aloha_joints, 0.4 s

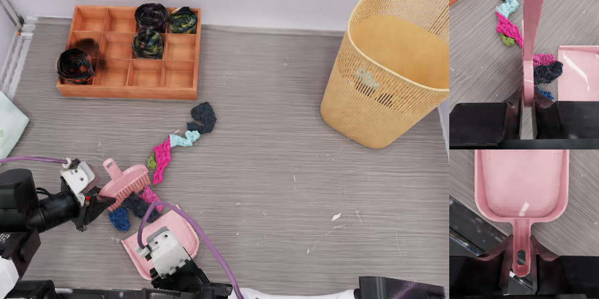R joints 88 96 56 -24 31 42, 77 42 55, 51 36 -78, 62 -78 5, 25. L joints 3 49 15 -7 45 28, 227 207 80, 57 -68 -46, -74 -67 6, 10. Camera 4 -33 863, 40 1 -92, 5 -100 2
[0.060, 0.862, 0.269, -0.124, 0.793, 0.487, 0.11, 1.530, 1.670, 0.969, -0.427, 0.535, 0.730, 0.29]

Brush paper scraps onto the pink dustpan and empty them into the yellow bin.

[-0.116, 0.666, 0.191, -0.260, 0.785, 0.265, 0.00, 1.527, 1.666, 0.968, -0.363, 0.548, 0.708, 0.00]
